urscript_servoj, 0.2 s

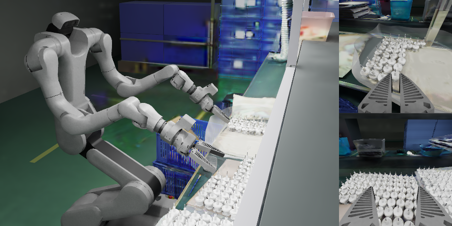R joints -67 1 -1 -102 1 -55 -1, 514 -215 142, 90 1 -44, 1 -100 -1, 119. L joints 76 18 -14 -108 -28 69 15, 397 433 63, 74 19 -64, 25 -97 0, 21. Base. Camera 818 -1480 808, -34 87 -34, 93 37 0
servoj([-1.1757, 0.0132, -0.0135, -1.7778, 0.0093, -0.9591, -0.0131]) # right
rq_move(2) # right
servoj([1.3338, 0.3071, -0.2428, -1.8922, -0.4959, 1.2064, 0.2646]) # left
rq_move(210) # left
set_base([0.000, 0.000, 0.0000])

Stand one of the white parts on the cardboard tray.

servoj([1.3040, 0.3510, -0.1984, -1.7930, -0.5354, 1.1298, 0.2804]) # left
